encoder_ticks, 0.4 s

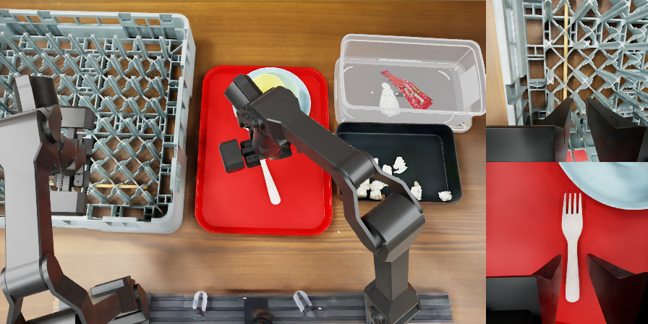R joints 37 118 89 -61 0 20, 311 -18 57, 0 1 -100, 29 -96 -1, 24. L joints 16 81 72 -72 -2 -73, 254 328 169, 13 8 -99, 99 -2 13, 14. Camera 26 32 900, 31 0 -95, 0 -100 0
2466,3391,3062,1356,2046,2271,24,2233,2970,2867,1224,2024,1216,14

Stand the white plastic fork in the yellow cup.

2466,3424,3010,1439,2048,2266,23,2233,2970,2867,1224,2024,1216,15
